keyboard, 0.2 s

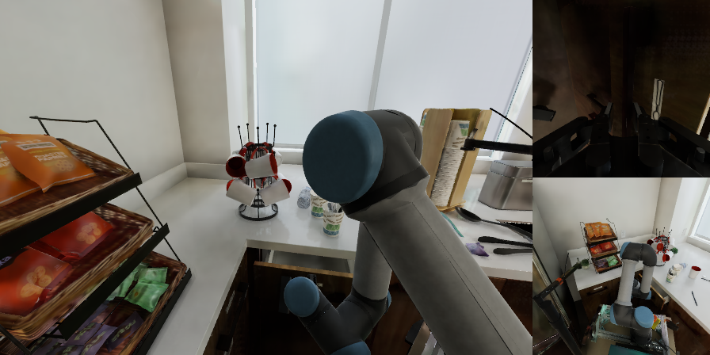R 156 615 517, 28 75 60, 13 -65 75, 25. Camera 504, 0 34 94, 100 0 0

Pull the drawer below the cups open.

> a2 s12 x1
